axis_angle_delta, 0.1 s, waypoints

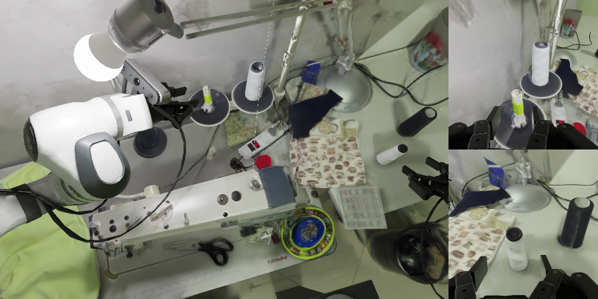R 334 -595 118, 82 7 -56, 9 -100 0, 70. L 615 -39 244, 39 -76 -52, -89 -46 0, 43. Camera 226 -30 831, 37 -9 -93, -25 -97 0

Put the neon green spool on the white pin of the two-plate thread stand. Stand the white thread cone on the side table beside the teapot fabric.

right position: 0.0 0.0 0.0; rotation: 0.16 0.94 0.29 0.7; gripper: 7.1
left position: 0.1 0.0 0.0; rotation: 0.71 0.46 -0.54 0.6; gripper: 4.4
